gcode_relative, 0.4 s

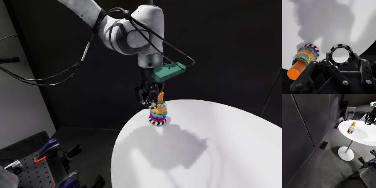R 552 -157 214, 3 -1 -100, -100 5 -3, 60. Camera 186 -487 528, 60 64 -48, 72 -69 -1

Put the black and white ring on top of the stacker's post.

G91 G1 X41.6 Y18.3 Z8.8 A0.1 B0.0 C0.3 S19.5
